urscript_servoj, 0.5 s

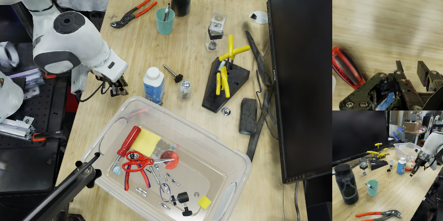R joints -12 14 11 -163 -10 192 4, 404 19 40, 23 5 -97, -3 100 5, 28. Camera 517 -466 815, 3 45 -89, 100 -6 0
servoj([-0.2180, 0.2450, 0.1836, -2.8512, -0.1768, 3.3557, 0.0683])
rq_move(174)

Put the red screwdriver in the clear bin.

servoj([-0.4064, 0.0706, 0.0745, -3.0280, -0.2958, 3.4445, -0.0214])
rq_move(176)
